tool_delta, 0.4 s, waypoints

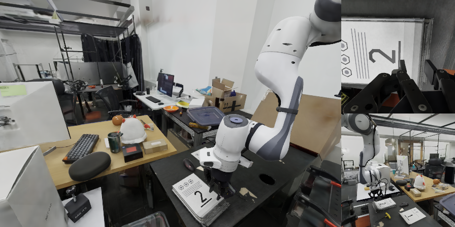R 182 509 406, -4 100 8, 58 9 -81, 35. Camera 615, 0 36 93, 100 0 0

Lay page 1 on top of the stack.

R619420527490497503501
